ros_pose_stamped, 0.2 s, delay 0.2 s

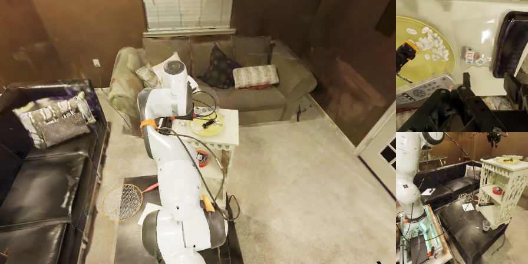R 775 62 857, 41 1 -91, 10 99 5, 47. Camera 0 5 1512, 70 -3 -71, -4 -100 1
pose: {position: {x: 0.7750, y: 0.0625, z: 0.8568}, orientation: {x: 0.053, y: 0.976, z: 0.016, w: 0.209}}
gripper: {position: 0.0473}

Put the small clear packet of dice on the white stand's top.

pose: {position: {x: 0.7438, y: 0.0570, z: 0.8611}, orientation: {x: 0.054, y: 0.978, z: 0.004, w: 0.204}}
gripper: {position: 0.0482}
